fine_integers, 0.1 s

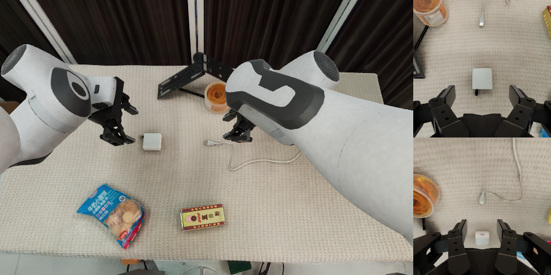R 495 -50 137, -2 47 -88, -100 -6 0, 44. L 480 212 135, 2 -44 -90, -100 -6 1, 76. Camera 177 -4 869, 36 2 -93, 6 -100 1
49548,-5017,13650,-20030,18941,5015,4426,48039,21234,13477,20227,-19100,4682,7630

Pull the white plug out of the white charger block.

49565,-4975,13652,-20026,18941,5004,4448,48045,21140,13382,20213,-19125,4668,7643
